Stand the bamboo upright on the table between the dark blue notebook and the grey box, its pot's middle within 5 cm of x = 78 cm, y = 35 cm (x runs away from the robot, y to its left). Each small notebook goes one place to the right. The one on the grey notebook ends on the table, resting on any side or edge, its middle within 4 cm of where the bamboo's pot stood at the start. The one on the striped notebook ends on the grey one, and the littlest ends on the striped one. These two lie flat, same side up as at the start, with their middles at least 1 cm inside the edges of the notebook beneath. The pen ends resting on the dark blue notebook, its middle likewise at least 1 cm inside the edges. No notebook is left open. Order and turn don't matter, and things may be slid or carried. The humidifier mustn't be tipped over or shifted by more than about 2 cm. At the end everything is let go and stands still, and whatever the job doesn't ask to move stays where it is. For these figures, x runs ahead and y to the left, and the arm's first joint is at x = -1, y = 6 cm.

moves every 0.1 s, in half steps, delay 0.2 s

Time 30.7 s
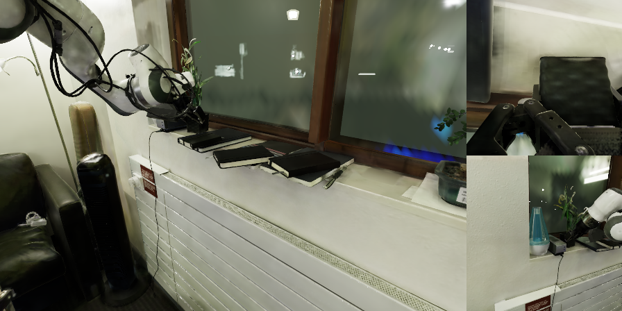C520 R466556491535576554416500554065e404478353

hold
hold
hold
hold
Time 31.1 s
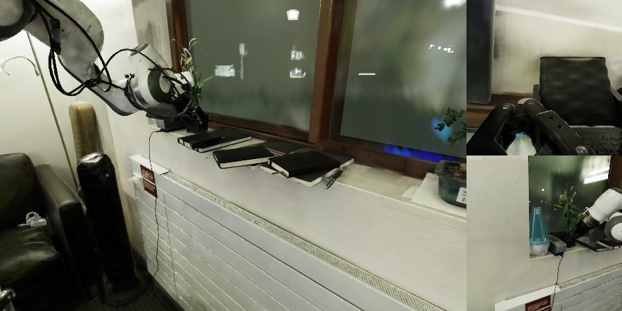C520 R466556490535576554416500554065e404478352

R502502501500500500515
R502502501500500500515
R502502501500500500515
R500502500500500500508
R496498494
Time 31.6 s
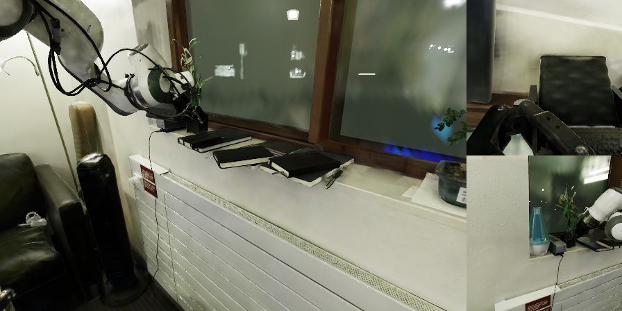C520 R466556490535576554416500554081e404478352

R493494491
R484474475
R475454463
R464434447
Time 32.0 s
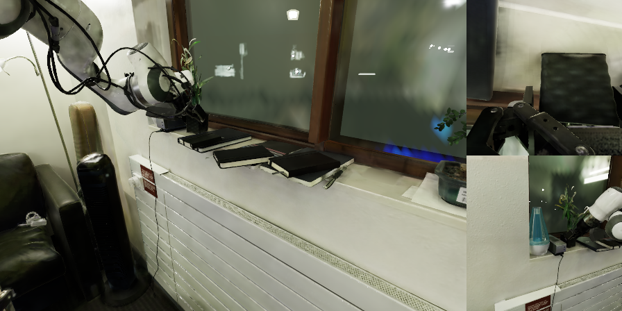C520 R466555490535576555416500554080e403476350

R458422434
R481442417488504509500
R508466403480508514500
R545492387479508516500
